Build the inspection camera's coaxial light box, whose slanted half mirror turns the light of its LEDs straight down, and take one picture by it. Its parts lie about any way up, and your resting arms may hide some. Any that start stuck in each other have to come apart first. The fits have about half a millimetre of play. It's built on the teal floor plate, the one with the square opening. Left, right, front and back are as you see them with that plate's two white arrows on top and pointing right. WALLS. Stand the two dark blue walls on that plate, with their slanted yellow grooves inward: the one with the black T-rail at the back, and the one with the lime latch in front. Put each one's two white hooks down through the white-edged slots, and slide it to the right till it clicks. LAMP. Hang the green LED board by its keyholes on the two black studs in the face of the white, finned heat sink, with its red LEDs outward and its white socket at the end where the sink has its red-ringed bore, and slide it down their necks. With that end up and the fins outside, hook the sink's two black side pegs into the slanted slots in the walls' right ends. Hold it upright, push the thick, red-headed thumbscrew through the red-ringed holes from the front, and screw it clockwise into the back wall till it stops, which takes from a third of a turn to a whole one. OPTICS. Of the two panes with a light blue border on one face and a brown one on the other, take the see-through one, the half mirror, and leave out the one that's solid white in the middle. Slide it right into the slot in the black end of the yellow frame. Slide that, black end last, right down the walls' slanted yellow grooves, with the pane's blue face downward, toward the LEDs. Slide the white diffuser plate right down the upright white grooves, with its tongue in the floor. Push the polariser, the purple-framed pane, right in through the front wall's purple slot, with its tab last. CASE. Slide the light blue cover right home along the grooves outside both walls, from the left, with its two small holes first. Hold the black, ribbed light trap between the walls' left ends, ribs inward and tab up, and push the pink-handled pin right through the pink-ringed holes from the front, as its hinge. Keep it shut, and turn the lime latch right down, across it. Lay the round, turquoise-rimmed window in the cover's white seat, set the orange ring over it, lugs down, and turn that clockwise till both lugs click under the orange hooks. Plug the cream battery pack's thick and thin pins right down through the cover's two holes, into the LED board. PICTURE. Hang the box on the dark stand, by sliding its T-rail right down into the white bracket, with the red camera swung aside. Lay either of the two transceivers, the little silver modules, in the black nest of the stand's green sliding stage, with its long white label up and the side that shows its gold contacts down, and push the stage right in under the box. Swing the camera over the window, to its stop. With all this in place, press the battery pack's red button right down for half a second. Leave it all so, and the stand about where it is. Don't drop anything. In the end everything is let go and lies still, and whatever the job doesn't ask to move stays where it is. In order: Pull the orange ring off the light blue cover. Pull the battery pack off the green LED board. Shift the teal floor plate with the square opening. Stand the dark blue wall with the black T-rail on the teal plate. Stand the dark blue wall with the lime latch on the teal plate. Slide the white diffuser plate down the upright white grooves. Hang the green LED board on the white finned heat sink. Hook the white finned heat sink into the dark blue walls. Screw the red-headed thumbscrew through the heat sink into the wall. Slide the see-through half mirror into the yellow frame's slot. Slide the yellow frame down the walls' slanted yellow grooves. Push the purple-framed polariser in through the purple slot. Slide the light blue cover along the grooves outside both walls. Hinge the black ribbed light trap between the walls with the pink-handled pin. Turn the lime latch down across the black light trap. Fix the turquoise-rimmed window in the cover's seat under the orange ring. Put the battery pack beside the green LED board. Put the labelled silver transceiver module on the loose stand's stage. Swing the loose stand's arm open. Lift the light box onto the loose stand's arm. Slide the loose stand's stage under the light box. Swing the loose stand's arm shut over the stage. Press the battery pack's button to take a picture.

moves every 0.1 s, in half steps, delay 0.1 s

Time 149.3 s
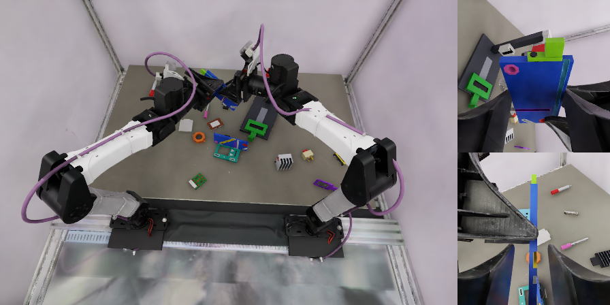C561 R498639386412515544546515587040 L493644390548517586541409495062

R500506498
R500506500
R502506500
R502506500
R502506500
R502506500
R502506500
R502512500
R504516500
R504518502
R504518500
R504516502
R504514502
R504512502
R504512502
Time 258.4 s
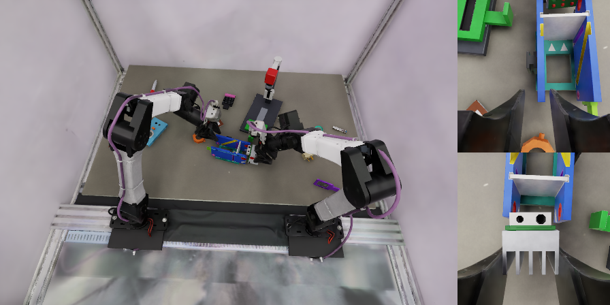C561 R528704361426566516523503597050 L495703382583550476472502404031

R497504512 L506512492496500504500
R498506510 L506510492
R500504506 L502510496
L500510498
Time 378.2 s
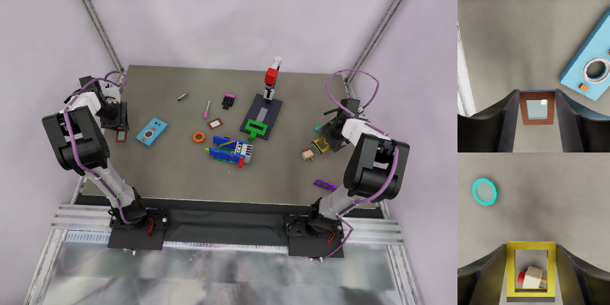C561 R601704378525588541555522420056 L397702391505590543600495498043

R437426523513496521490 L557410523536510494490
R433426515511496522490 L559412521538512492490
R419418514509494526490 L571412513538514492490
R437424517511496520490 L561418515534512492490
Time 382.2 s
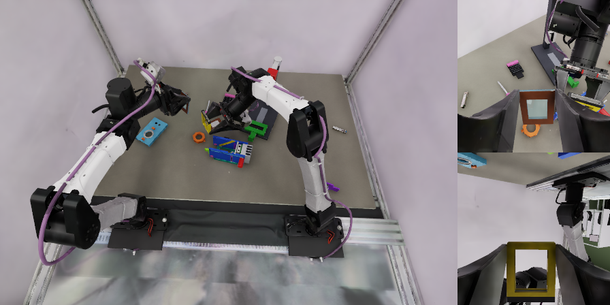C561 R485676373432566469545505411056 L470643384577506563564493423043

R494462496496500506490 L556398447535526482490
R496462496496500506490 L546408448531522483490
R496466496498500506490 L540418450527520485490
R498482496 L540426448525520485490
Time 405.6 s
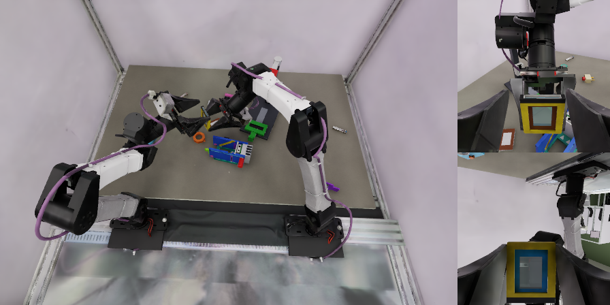C561 R484669372430563467545503411056 L483652373587480544546503411072

R504512504 L506484498
R506516506504502492490 L504468500510500494500
R506516506504502492490 L504464500510500494500
R506516506504502492490 L502464502510500494500
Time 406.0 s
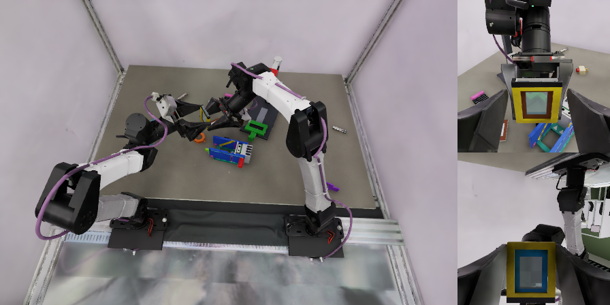C561 R484669372429562467545503411056 L483654372588482543544501410072

R504516506504500492490 L500466504510498494500
R504514504504500494490 L500468502510498494500
R502510502 L500480502506498496500
R502506502 L500490500
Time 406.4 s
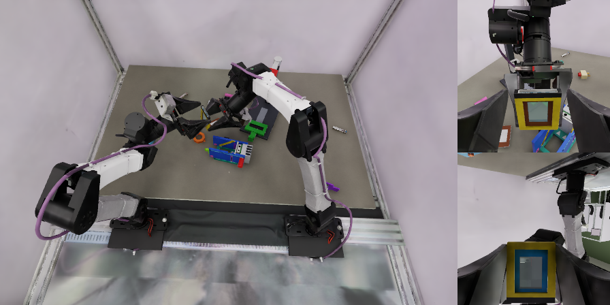C561 R484670372431565468544503410056 L483650373588479543545505411072

R500504500 L500496500
hold
hold
hold
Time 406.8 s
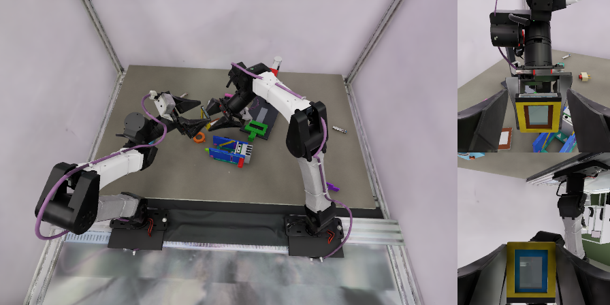C561 R484671372431565468544503410056 L484650373587478543545504411072

hold
hold
hold
hold
hold
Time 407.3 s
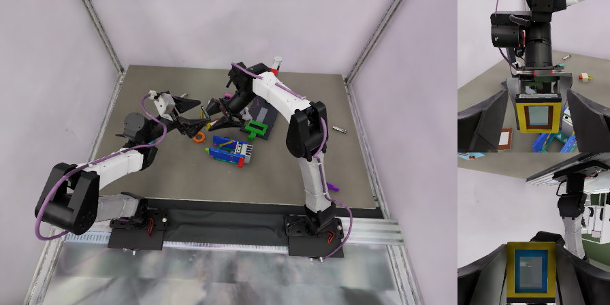C561 R484671372431565468544503410056 L483650373587478543545505411072

hold
L500504500
L500504500
L500504500
L502510502496500502500
L504516502494500506500
L506520502492500508500
L506524504492498508500
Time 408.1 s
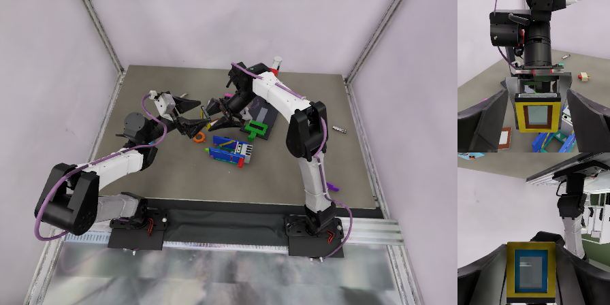C561 R484671372431565468544503410056 L484651372588480543545502411072

L504516504496498506500
L500508506500498506500
L498504506
L498500506
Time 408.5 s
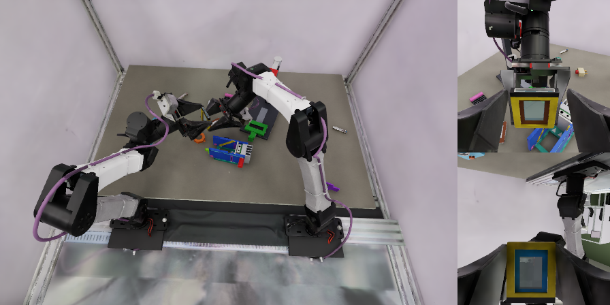C561 R484671372431565468544503410056 L485653372588483544545500411072

L498498506506498502500
L498496504506498502500
L498496504
L498496504
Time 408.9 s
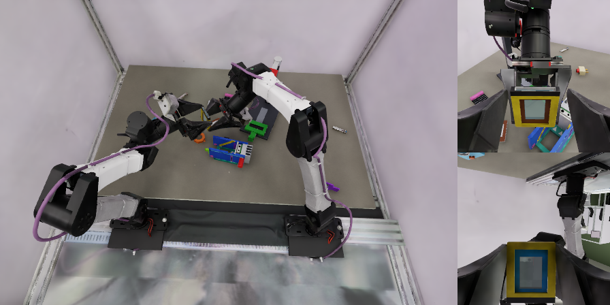C561 R484671372431565468544503410056 L485654373588484544545501411072

L498496504
hold
hold
hold
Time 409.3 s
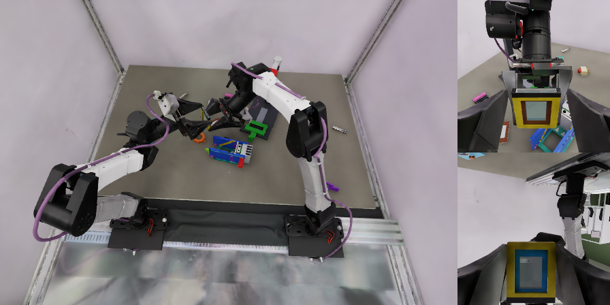C561 R484670372431565468544503410056 L485653373588483544545503411072

hold
L500496500
L498490500
L498492500
L498494500
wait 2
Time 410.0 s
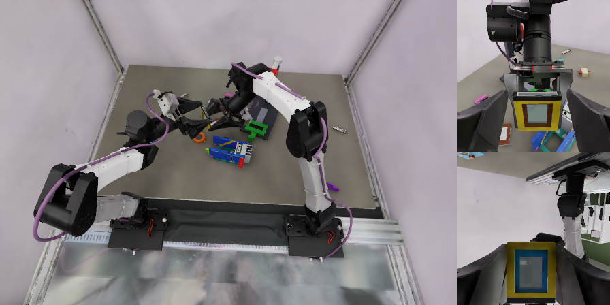C561 R484670372431565468544503410056 L485652373588483544545504411072

hold
L498502498498500500470
L498500498498500500470
L498500498498500500478
L498500500498500500488
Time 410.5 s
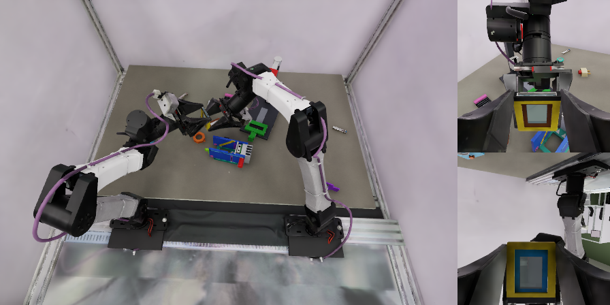C561 R484670372431565468545503411056 L485652373588483544545503411056

L498502500498500500488
L500502500498500500488
hold
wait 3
R502502500500500500514
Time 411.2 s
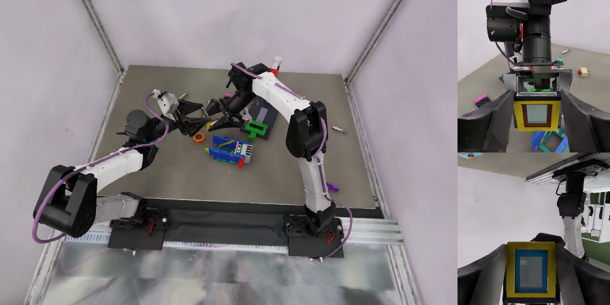C561 R484670372431565468545503411056 L485652373588483544545503411056

R502502500500500500514
R500502500500500500512
hold
L500496500
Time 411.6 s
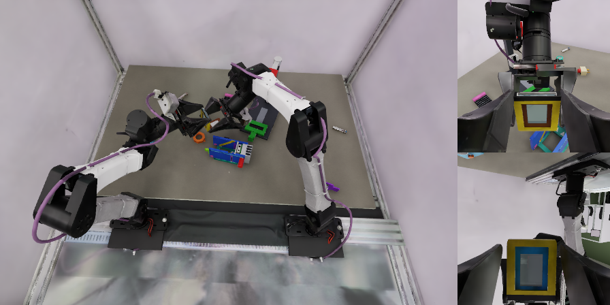C561 R484670372431565468545503411068 L485653373588484544545502411056

L500496500
L500496500
R510498506 L500496500
R518494509 L500496500
R525492511 L500496500
R521490511 L500496500
R520490509 L500496500
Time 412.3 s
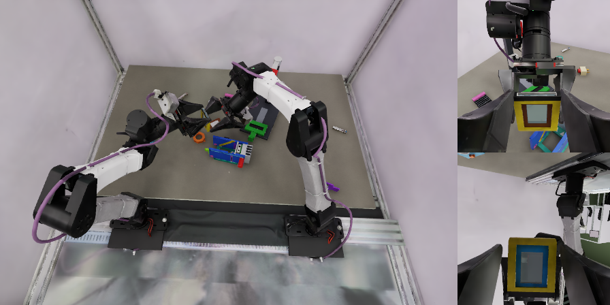C561 R486670374430565469545505411068 L485652373588484544545502411056

R518490505 L500496500
R518490505 L500496500
R520490507
R520490507
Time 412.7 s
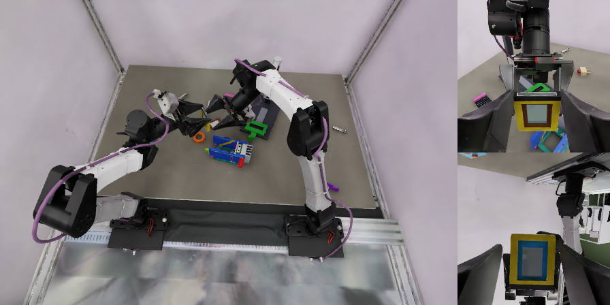C561 R488669375431565469545505411068 L485652373588483544545503411056

R516492503
R510494500
R506494498
R504494498
